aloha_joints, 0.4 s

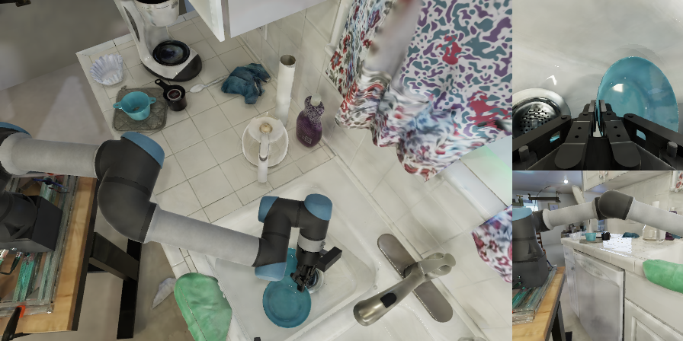R joints -195 -8 29 -111 -128 33, 860 -243 -97, -14 -59 -79, -71 -50 50, 4. Camera 703 -387 948, 4 46 -88, 100 -8 1
[-3.398, -0.142, 0.498, -1.944, -2.227, 0.583, 0.05]

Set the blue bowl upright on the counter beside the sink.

[-3.397, -0.146, 0.498, -1.942, -2.227, 0.584, 0.00]
